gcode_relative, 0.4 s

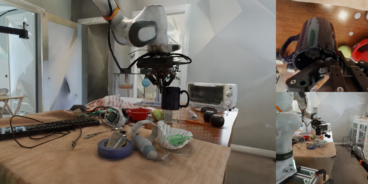R 770 102 184, 40 15 -91, -38 92 -2, 9. Camera 166 -389 246, 67 73 -9, 74 -68 3

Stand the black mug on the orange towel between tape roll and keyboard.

G91 G1 X-57.4 Y12.4 Z0.9 A0.3 B0.0 C6.7 S0.2
